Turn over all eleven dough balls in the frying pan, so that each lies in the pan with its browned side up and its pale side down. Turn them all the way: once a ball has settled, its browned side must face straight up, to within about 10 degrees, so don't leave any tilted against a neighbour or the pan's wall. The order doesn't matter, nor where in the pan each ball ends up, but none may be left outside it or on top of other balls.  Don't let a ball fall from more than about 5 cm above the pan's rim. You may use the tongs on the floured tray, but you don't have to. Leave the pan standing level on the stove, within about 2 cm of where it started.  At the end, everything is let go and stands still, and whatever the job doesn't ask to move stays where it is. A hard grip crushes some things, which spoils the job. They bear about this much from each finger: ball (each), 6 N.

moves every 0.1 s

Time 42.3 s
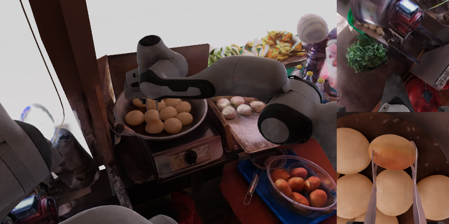C542 R485688472498599513402500480047e579624390 L425647338501600500549500587078e520604265

hold
hold
hold
R499485497505500501500
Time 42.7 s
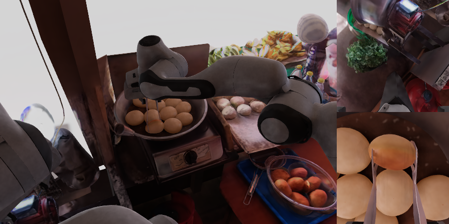C542 R485688472497599513402500480047e579624389 L425647338501600500549500587078e520604265

R500469494510500502500
R502452488517500503500
R508439481522500501500
R513439475525499500500
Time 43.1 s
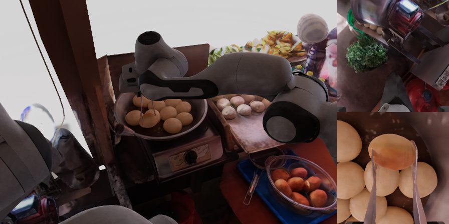C542 R480676471491596527402496480047e581618385 L425647338501600500549500587078e520604265

R517443473526497500500
R517460473525496501500
R517476475525495501500
R516489477524494502500
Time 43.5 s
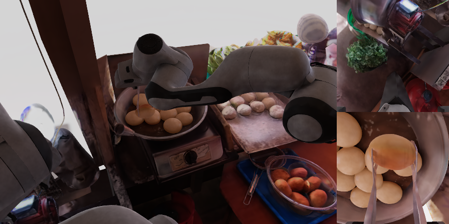C542 R478663465485585550403497476047e585605376 L425647338501600500549500587078e520604265

R515496478524494502500
R514498478524493503500
R514497478523493504500
R514499478522493504500
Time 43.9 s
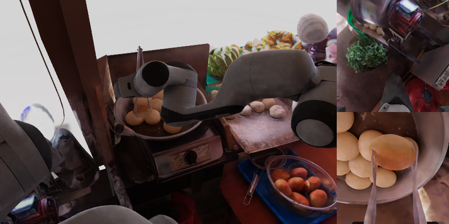C542 R477664461478571567405498470047e587601370 L425647338501600500549500587078e520604265

R516501479521494504500
R517508480520495504500
R518514480519496505500
R519522481518497505500
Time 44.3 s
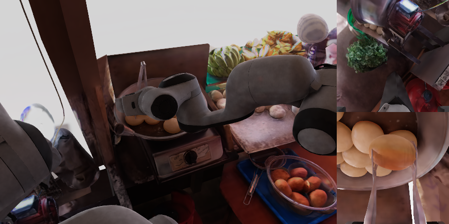C542 R477668455469550581407499464047e585600365 L425647338501600500549500587078e520604265

R519527482517498505500
R519533482518499505500
R518536484521501506500
R515526488516501504500
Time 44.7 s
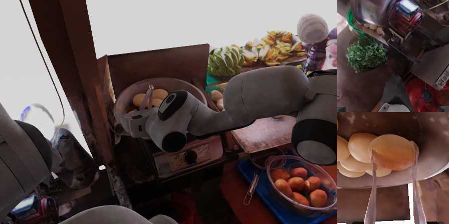C542 R480678450465533588407497464047e583601360 L425647338501600500549500587078e520604265

R513523489516500503500
R514522490517499502500
R515525489515499500500
R515531488512499498500
